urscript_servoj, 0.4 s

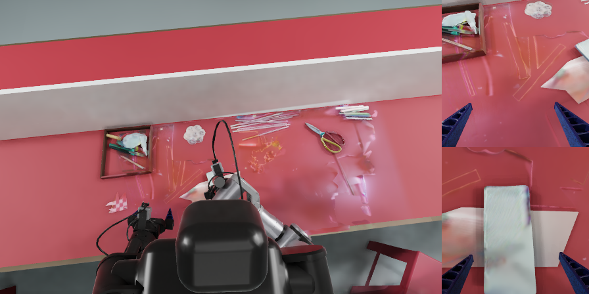R joints -23 -11 38 -111 -6 96 -61, 328 -36 66, 36 12 -93, 32 -95 0, 103. L joints 50 18 -11 -141 11 29 92, 239 230 118, 80 -10 -60, -13 -99 -1, 103. Camera 45 -28 1230, 37 -1 -93, -4 -100 -1
servoj([-0.3960, -0.1871, 0.6692, -1.9434, -0.1115, 1.6816, -1.0583]) # right
rq_move(0) # right
servoj([0.8743, 0.3139, -0.1873, -2.4585, 0.1856, 0.4982, 1.6114]) # left
rq_move(0) # left

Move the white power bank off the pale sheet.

servoj([-0.4721, -0.2043, 0.7133, -1.8901, -0.1860, 1.6848, -0.9938]) # right
